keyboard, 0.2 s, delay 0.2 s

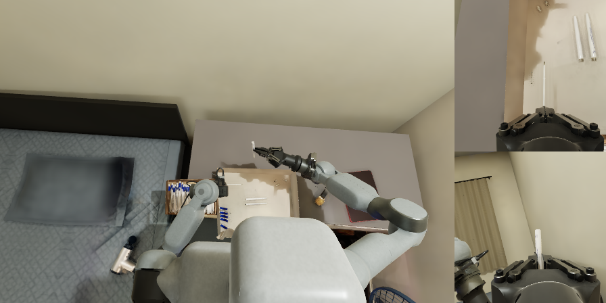R 121 987 394, -95 -17 26, 22 24 95, 9. L -1 1202 300, 29 89 34, 1 36 -93, 1. Camera 1289, 1 93 36, 100 -1 0

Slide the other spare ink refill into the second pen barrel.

R> x9 L> d9 r21 w11 i3 e8 j1 x1
